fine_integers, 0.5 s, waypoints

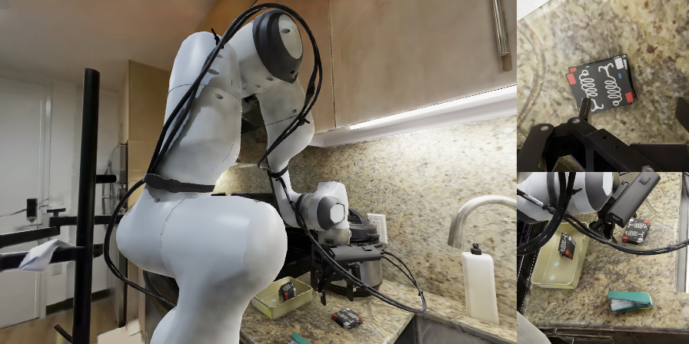R 441 87 57, 0 0 -100, -90 44 0, 78. Camera -100 -287 404, 59 80 6, 81 -59 -4
44117,8750,5720,-16585,26662,-35,7830

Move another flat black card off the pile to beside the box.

46172,7493,2920,-19055,24997,-219,7845
